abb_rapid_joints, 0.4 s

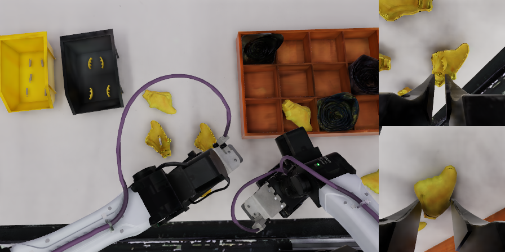R joints 20 82 39 -50 -9 -107, 191 -237 15, -10 13 -99, 79 61 0, 43. L joints -60 100 67 -37 -2 -7, 180 -4 66, 20 -29 -94, -80 -60 1, 14. Camera 155 -8 863, 19 0 -98, 0 -100 0
T_ROB_R: MoveAbsJ [20.3,82.0,38.8,-49.7,-8.7,-107.0], vmax, fine, tool0;
T_ROB_R: g_MoveTo 43.1;
T_ROB_L: MoveAbsJ [-59.9,99.6,67.5,-37.4,-2.3,-6.6], vmax, fine, tool0;
T_ROB_L: g_MoveTo 14.3;

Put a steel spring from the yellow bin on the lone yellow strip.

T_ROB_R: MoveAbsJ [22.2,77.2,43.0,-54.1,-9.3,-102.0], vmax, fine, tool0;
T_ROB_R: g_MoveTo 0.0;
T_ROB_L: MoveAbsJ [-48.3,89.6,62.1,-36.3,-2.2,-2.1], vmax, fine, tool0;
T_ROB_L: g_MoveTo 18.2;
